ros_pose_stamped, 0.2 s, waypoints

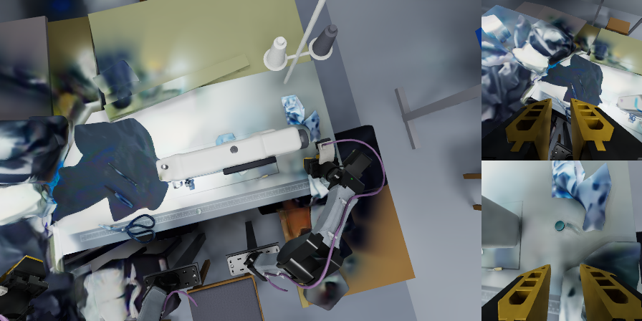R 320 -455 64, 51 13 -85, 1 -99 -15, 36. L 240 333 401, 64 30 -70, 43 -90 0, 22. Camera 309 -182 952, 8 -2 -100, -24 -97 0
right_pose: {position: {x: 0.3204, y: -0.4550, z: 0.0642}, orientation: {x: -0.961, y: 0.016, z: -0.265, w: 0.074}}
right_gripper: {position: 0.0357}
left_pose: {position: {x: 0.2402, y: 0.3330, z: 0.4006}, orientation: {x: -0.900, y: -0.204, z: -0.376, w: 0.083}}
left_gripper: {position: 0.0215}

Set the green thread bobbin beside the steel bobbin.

right_pose: {position: {x: 0.3461, y: -0.4473, z: 0.0657}, orientation: {x: -0.948, y: -0.025, z: -0.302, w: 0.094}}
right_gripper: {position: 0.0359}
left_pose: {position: {x: 0.2404, y: 0.3324, z: 0.4008}, orientation: {x: -0.900, y: -0.203, z: -0.376, w: 0.083}}
left_gripper: {position: 0.0219}
